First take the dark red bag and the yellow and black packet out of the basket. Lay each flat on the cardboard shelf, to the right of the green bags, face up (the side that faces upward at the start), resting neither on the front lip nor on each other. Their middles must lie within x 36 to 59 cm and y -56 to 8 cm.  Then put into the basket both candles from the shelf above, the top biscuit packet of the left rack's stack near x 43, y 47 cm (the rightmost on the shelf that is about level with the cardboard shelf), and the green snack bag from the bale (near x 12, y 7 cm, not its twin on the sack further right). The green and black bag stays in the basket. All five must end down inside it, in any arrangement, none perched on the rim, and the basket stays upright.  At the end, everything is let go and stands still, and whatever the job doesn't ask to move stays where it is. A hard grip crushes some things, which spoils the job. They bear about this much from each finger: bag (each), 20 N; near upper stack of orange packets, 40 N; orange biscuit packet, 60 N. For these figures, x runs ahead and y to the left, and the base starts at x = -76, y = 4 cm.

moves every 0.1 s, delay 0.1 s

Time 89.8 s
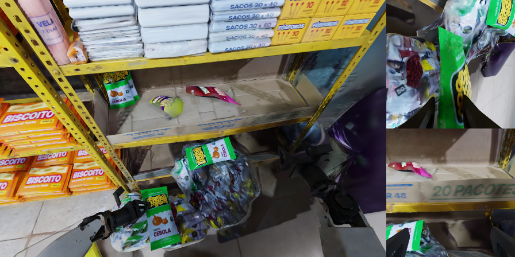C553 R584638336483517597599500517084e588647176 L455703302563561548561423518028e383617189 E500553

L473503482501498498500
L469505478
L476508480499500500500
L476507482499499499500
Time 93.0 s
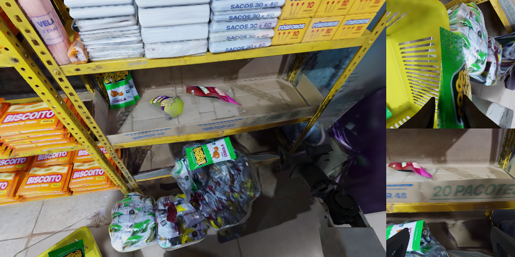C553 R584638336483517597599500517084e588647176 L376721250547567558561428534028e363582187 E500553

L481522490495495507500
L474523499497494509500
L482518495498496507500
L488523493497496506500
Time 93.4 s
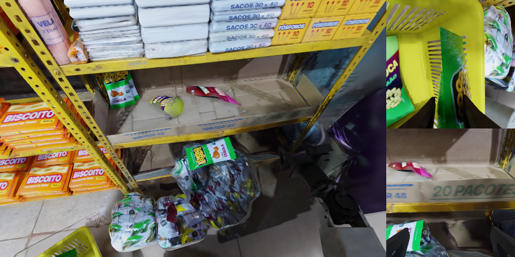C553 R584638336483517597599500517084e588647176 L368729245536575556565437543028e364585186 E500553

L490530491496496506500
L488537490496495507500
L493525495498496504500
L500526500499497502500
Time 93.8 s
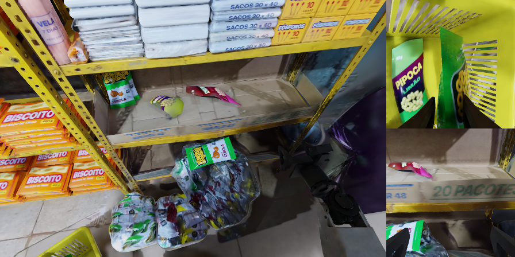C553 R584638336483517597599500517084e588647176 L363740240526581553567445550028e368593184 E500553

L503532502499498502500
L502538506499497503500
L512539508
L518538509
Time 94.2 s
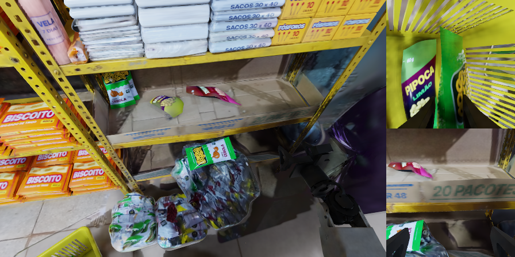C553 R584638336483517597599500517084e588647176 L363752240521583552568449553028e375605183 E500553

L517537512
L511522510
L509521509
L507523506
